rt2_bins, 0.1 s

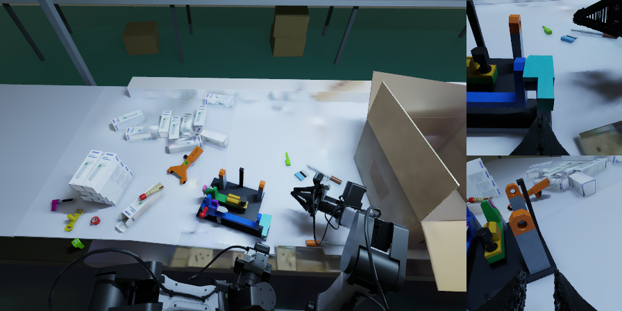R 383 -206 127, 50 85 -18, 81 -53 -25, 22. L 189 -72 126, 92 -29 -27, -30 -95 0, 0. Camera -53 -8 872, 62 3 -78, 4 -100 -1

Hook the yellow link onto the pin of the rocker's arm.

0 128 128 128 128 128 128 197 135 132 130 128 128 134 255
